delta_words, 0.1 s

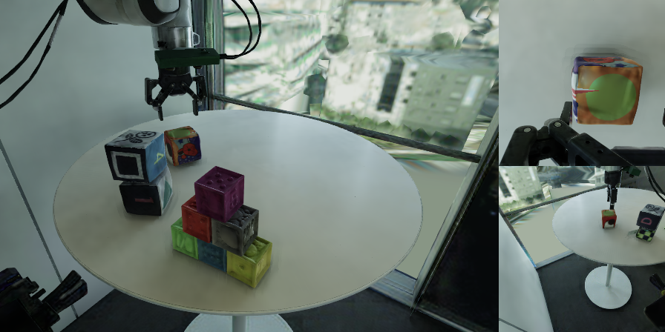R -175 264 713, 0 100 0, -88 0 -48, 88. Camera 389, 2 49 87, 100 -3 0

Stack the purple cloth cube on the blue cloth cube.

R right 1 down 11 away 3 tipaway 0
